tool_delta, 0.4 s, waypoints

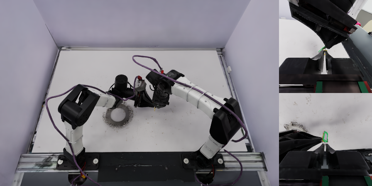R 92 808 419, -3 97 26, 98 8 -20, 3. L 67 824 431, 97 8 -23, -21 -20 -96, 3. Camera 946, 0 86 52, 100 0 0

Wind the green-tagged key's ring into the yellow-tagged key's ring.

R499507502500485499497 L502508499499497541497
